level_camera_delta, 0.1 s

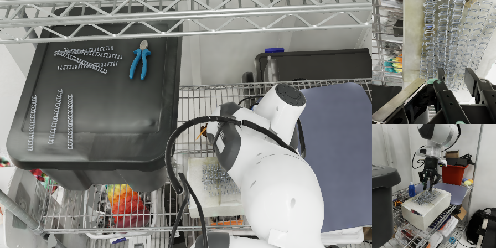R 80 994 479, -29 96 -4, 17 1 -99, 32. Camera 1150, -5 84 54, 100 6 0

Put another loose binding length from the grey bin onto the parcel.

R497424497498513500499
